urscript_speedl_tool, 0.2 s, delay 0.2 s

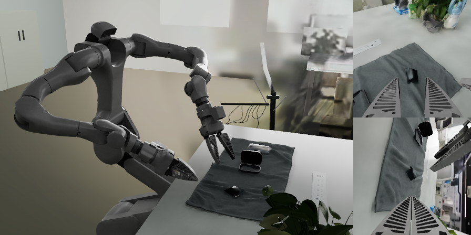R 72 709 1263, 87 48 -9, 47 -88 -4, 0. L 197 673 1358, 35 77 -53, -83 0 -55, 68. Base. Camera 811, 0 34 94, 100 0 0

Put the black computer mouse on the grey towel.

halt
